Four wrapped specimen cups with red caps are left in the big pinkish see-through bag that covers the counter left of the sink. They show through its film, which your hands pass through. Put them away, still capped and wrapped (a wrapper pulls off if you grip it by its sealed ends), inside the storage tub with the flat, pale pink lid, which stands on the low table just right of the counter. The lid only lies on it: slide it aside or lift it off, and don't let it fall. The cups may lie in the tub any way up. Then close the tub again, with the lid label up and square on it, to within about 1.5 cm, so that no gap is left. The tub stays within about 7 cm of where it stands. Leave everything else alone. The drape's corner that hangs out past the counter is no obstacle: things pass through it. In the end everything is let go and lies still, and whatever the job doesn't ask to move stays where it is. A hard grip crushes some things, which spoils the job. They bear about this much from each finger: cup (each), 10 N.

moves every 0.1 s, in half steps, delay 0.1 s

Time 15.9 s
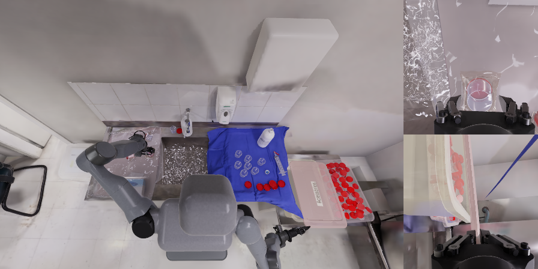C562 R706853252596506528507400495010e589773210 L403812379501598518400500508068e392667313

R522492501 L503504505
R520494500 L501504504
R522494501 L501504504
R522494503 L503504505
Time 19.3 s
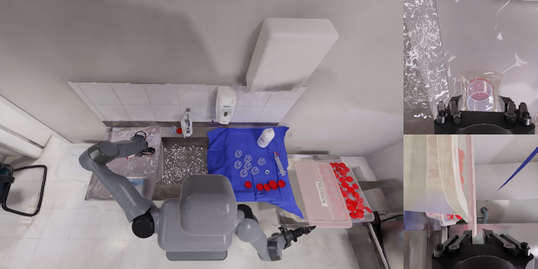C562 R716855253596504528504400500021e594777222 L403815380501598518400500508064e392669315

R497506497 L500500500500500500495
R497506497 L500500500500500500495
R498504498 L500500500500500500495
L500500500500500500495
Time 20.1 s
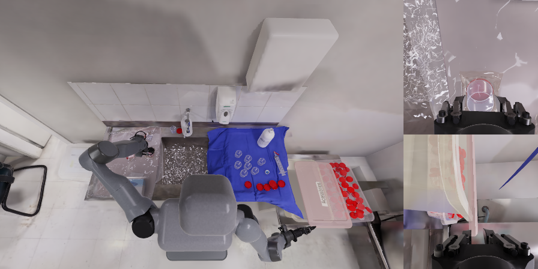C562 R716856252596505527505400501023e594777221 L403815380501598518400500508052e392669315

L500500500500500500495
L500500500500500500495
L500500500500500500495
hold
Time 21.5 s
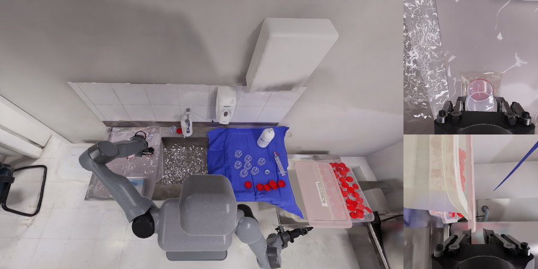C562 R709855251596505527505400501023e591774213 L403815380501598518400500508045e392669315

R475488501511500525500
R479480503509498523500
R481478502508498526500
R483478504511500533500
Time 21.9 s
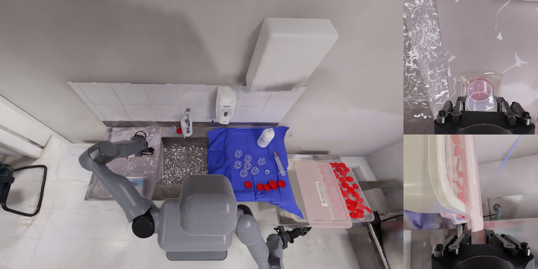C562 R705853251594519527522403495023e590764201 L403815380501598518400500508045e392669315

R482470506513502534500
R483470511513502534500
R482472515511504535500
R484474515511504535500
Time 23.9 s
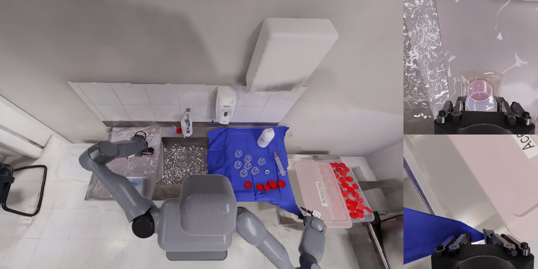C562 R692851270525595521585489448023e614731202 L403815380501598518400500508045e392669315

R510524502
R507530495
R504532499
R503528503e522490530
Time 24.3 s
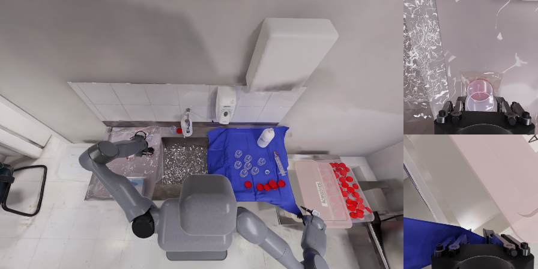C562 R693857271523595520585491448023e620728208 L403815380501598518400500508045e392669315

R497518493e520476521
R491510475494496499500
R484506470
R486504480
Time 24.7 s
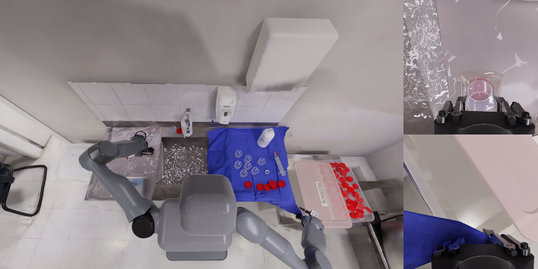C562 R692860269523595520585491448023e622725210 L403815380501598518400500508045e392669315

R489502477e501478496
R489502469e503474497
R484504460
R486506462
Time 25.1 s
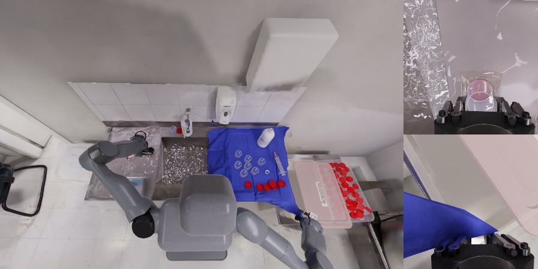C562 R690859268523595522585491449023e622722209 L403815380501598518400500508045e392669315

R484506460
R481508457
R480508452e494480488
R482508459e499480496
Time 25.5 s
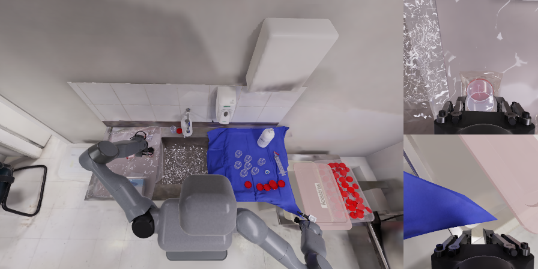C562 R688859264524595522585491449022e620720206 L403815380501598518400500508045e392669315

R484480464 L500480500
R484450472 L500462500
R490418488500502500500 L502444492501496496500
R495400503505504497500 L502438480500492492500
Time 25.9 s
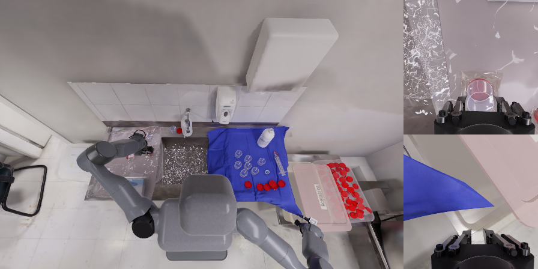C562 R684853259522595520585491448022e618713203 L403810380502598518400500508045e391666311

R500394516505502495500 L500434461500484484500
R505396524505502495500e481428485 L500432445499478477500
R507396532505502495500e484426497 L498434428498476473500
R506398530503502497500 L499434422498476473500e479456399
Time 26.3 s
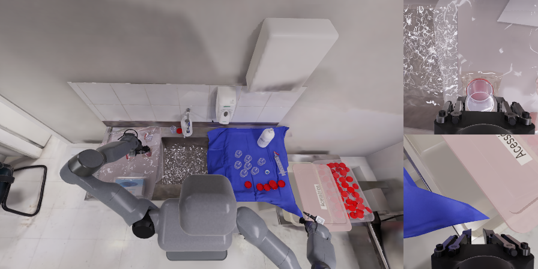C562 R684832264525594524584492446022e613700198 L402796372512598518401513495045e386658297

R506398530505502497500 L499434420496474472500e495452405
R509396533505502495500e479434502 L495432419494474474500
R506408528503502495500e487430511 L497442432495480478500
R506424520501500496500 L499452442498486483500
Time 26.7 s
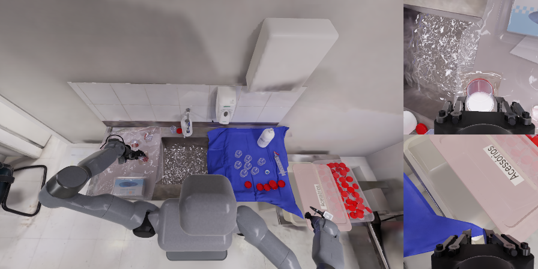C562 R684812271527593527583493444022e610689198 L401782356527595518408531477045e384650277

R502460509 L501476467498494491500e524472477
R503486503e499482506 L501494488e523480505
R500500498e502488509 L499504494
L501506496
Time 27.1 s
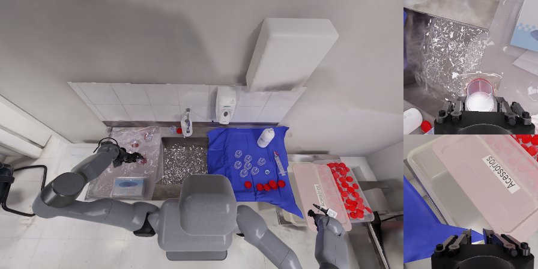C562 R685804273528592527582492444022e608683199 L401777351531593519410535473045e386646271

L503504497
L503504497
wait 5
L507500504500498498500e500500502
L530500513501498494500e503500513
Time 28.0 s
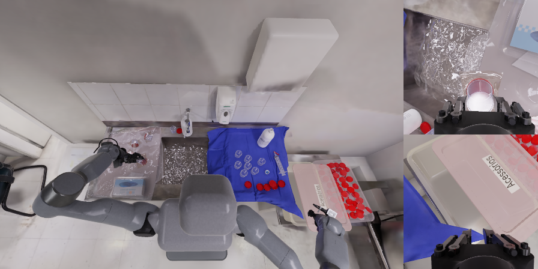C562 R685804273528592527583492444022e609682199 L402778351531593519411536473045e386646272

L564502525503500488500e508500528
L597502532504500482500e511502543
L625504536503500476500e514506554
L650506535500498471500e518510567
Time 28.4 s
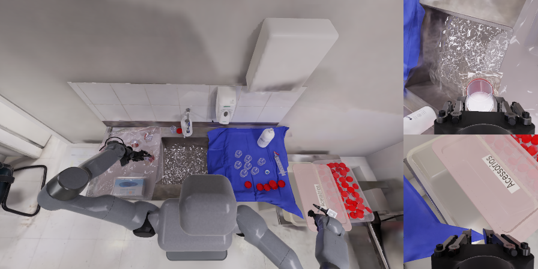C562 R685804273528592527583492444022e609682199 L417778356541589522416546472045e388646278

L670508530497496467500e521516579
L686510521496494464500e524524585
L692512510492492463500e525532590
L698514495486490460500e526542594
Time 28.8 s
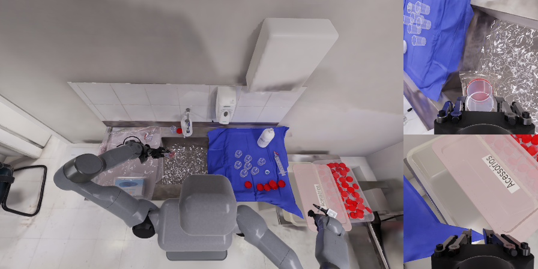C562 R685804273528592527582492444022e609682199 L452780363560576524431564466045e392650294

L697514480482486461500e528552594
L690516466476484462500e529560590
L681514452471484463500e530566587
L664514444468482468500e529572580
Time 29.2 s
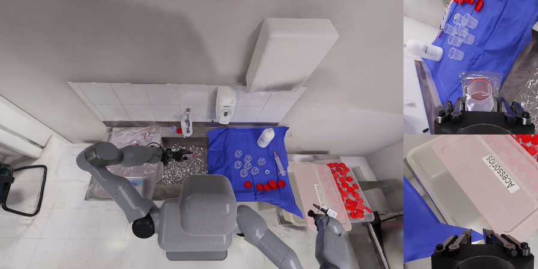C562 R685804273528592527582492444022e609682199 L491783360576560523457574448045e398661313

L648512435467482472500e529574570
L633510429466484476500e527576563
L615510425466484480500e525576553
L596506429467486484500e523570544
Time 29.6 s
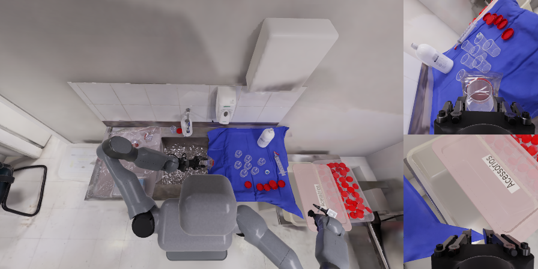C562 R685804273528592527583492444022e609682199 L519786348583551522480565427045e403676327

L579504432470490487500e519562533
L562500444475492490500e517552526
L544500457481494494500e513538517
L526496475489496495500e508522510
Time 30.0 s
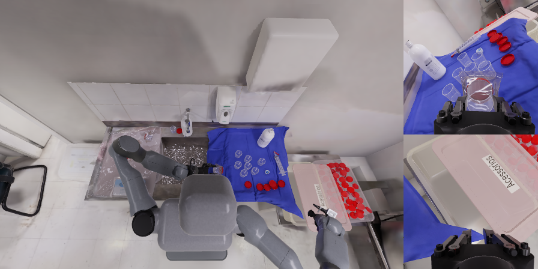C562 R685804273528592527582492444022e609682199 L533788336585549519491549413045e407687333

L510496490e503508503
L504496499
L504498501
hold
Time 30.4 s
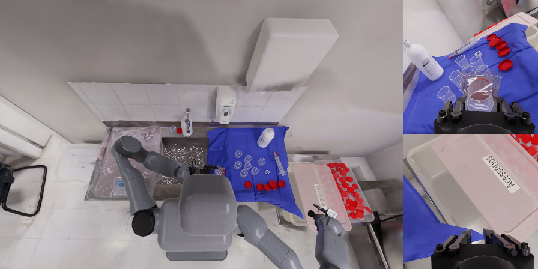C562 R685804273528592527583492444022e609683199 L535787334585549519493546412045e408690334

hold
L502496502
hold
R497500512500496498500e502502500
R488500546505486497500e507506504
R468502595513472495500e516514510
R446500642520456492500e523520515
R412496673524444493500e530526521
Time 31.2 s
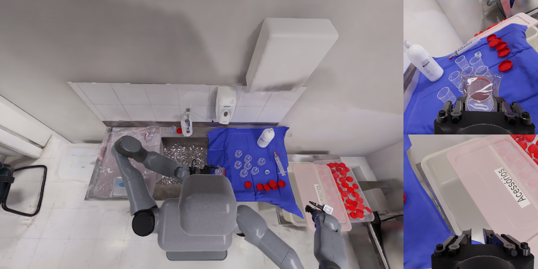C562 R682804285527589537589491456022e611684201 L536787334585549518493546412045e408690334

R374488695528432494500e535532526
R332476704532420493500e538534531
R292464697536412494500e539536535
R255454671538406496500e540538540
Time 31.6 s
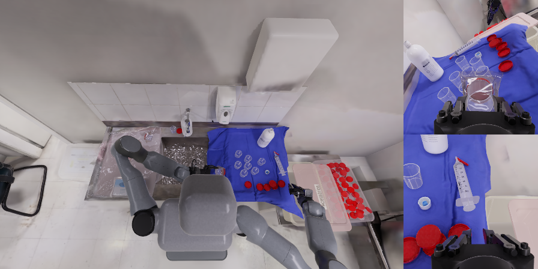C562 R654800323506577563599489505022e617690206 L536787334585549519493546412045e408690334

R229446632536402496500e538538543
R219444583534400495500e535536545
R225442537534400495500e533534546
R251448496532406495500e529530545
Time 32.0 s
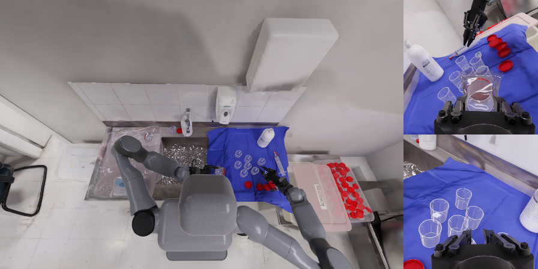C562 R600790345459560568572475565022e624697214 L536787334585549519493546412045e408690334

R283458464528414494500e525528543
R322468444524424493500e520524537
R364476441520436494500e517518533
R407484450515452497500e513514525
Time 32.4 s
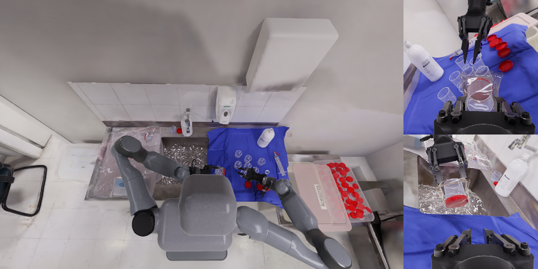C562 R559783335427553544522458588022e629701222 L536787334585549519493546412045e408690334

R447490470511472498500e507510516
R480496489504490499500e503504505
R494496499
R498496502
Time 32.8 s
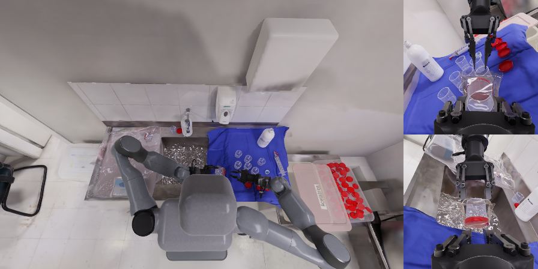C562 R550782330421552533506453588022e630703225 L536787334585549519493546412045e408690334

R498496502
R498496502
R497496503
R500496502
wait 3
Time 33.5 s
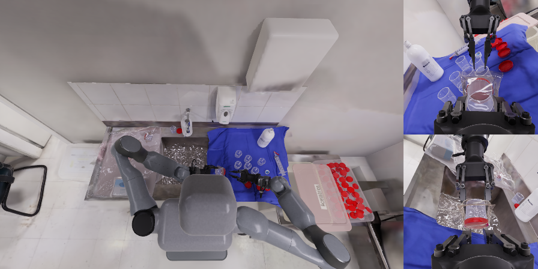C562 R550782330421551533506453588022e631703225 L536787334585549519493546412045e408690334

hold
R491506504500500500540
R482510508500500500540
R481510504500500500535
R483510504500500500516
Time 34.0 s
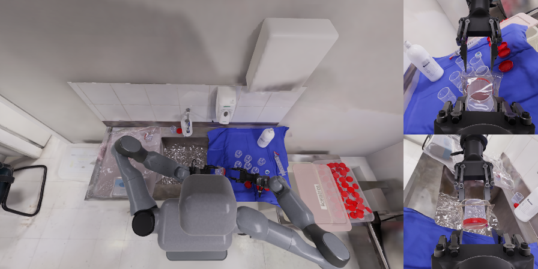C562 R548782331421551534506452588058e631704226 L536787334585549519493546412045e408690334

R483510504498500500506
R483510504
R483508504
R485510503
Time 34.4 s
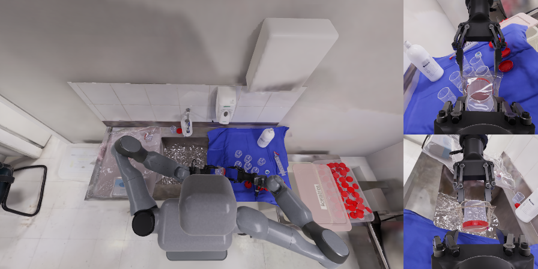C562 R545784332421552534507453588069e632704229 L536787334585549519493546412045e408690334

R489506502
R491506502
R491508502
R489508502
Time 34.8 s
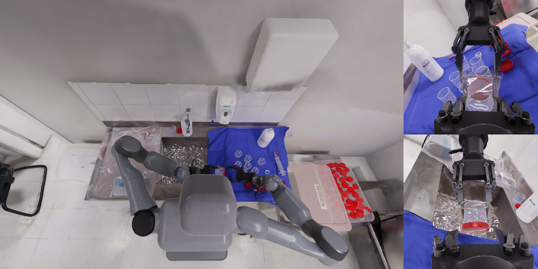C562 R543785333421552534506453588069e633705231 L536787334585549519493546412045e408690334

R491508502
R491506502
R491508502
R491508502
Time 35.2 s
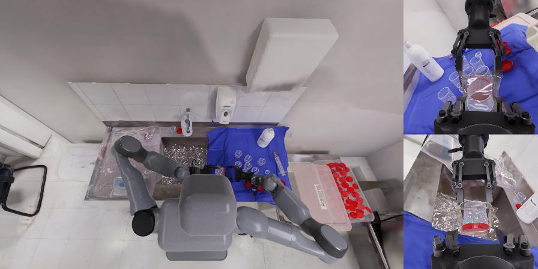C562 R542786334421552534506453588069e633705233 L536787334585549519493546412045e408690334

R490508500
R490508500
R489508502
R491508502
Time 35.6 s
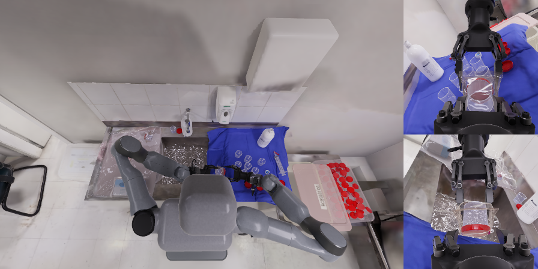C562 R540787334421552534507453588069e634706235 L536787334585549519493546412045e408690334

R492508500
R494508501
R496506499
R498504498
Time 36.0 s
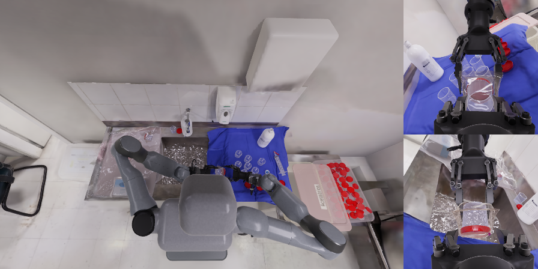C562 R539788335421552534506453588069e634706236 L536787334585549519493546412045e408690334

R498504498
R498504498
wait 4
R500500498500500500495
R501502496500500500495
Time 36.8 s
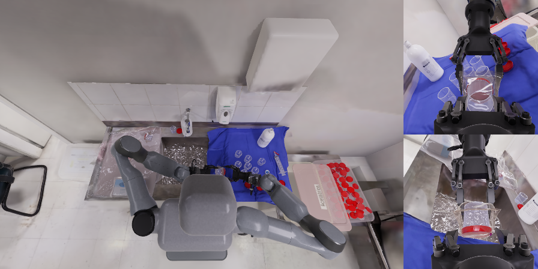C562 R539788334421552533506453588068e634706237 L536787334585549519493546412045e408690334

R501502496500500500495
R500500498500500500495
R500498500502500500495
R500498500502500500495
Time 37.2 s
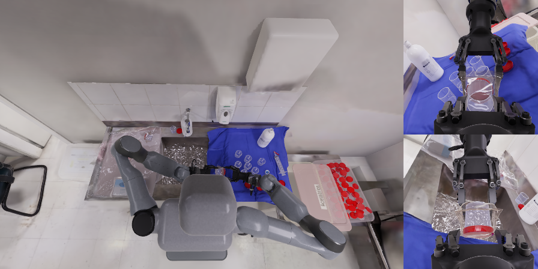C562 R539788334421552533506453588062e634706236 L536787334585549519493546412045e408690334

R500500500500500500495
R500500500500500500495
R500500500500500500495
R500500500500500500495
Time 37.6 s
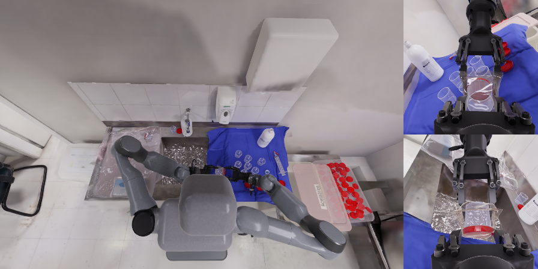C562 R539788334421552533506453588055e634706236 L536787334585549519493546412045e408690334

R500500500500500500495
hold
hold
hold
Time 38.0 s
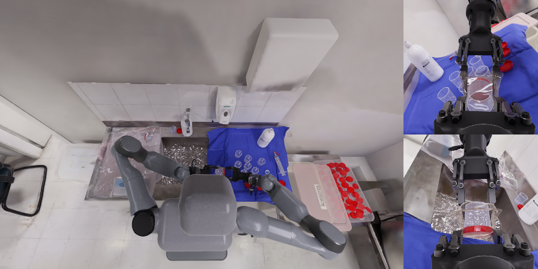C562 R539788334421552533506453588052e634706236 L536787334585549518493546412045e408690334

L500500500500500500522
L500500500500500500522
L500500500500502500516
L500500500500502500505
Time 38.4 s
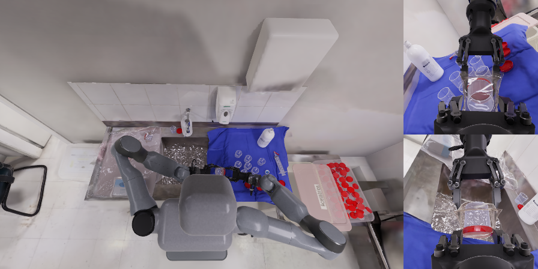C562 R539788334421552533506453588051e634706236 L536787334586548518493546412065e408690334

hold
hold
hold
R516488493 L483488494
R532476487 L465474492
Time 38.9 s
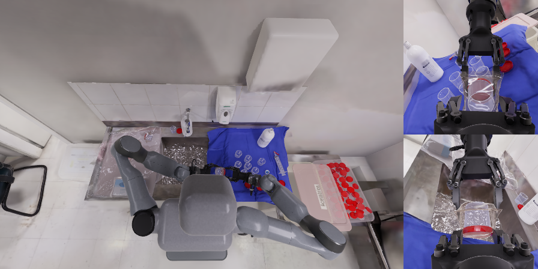C562 R539788333421552533506453588051e634706235 L535787334586548518492546412067e407689333

R547466490494506499500 L453464490503500505500
R553462493488512499500 L449462491505502507500
R559456495482518498500 L444458494506504512500
R561456493475522494500 L439458497509506516500
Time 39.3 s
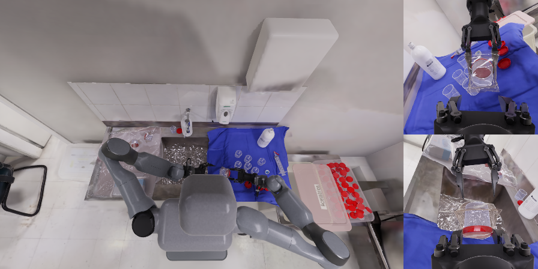C562 R547782330422554532510461591051e631703226 L525780333584552519490548413067e398680325

R562454495475524494500 L440454501511506517500
R561452495476526497500 L438456505509506516500
R562454495474528496500 L437456506508506518500
R562454495475526494500 L437456508510508519500
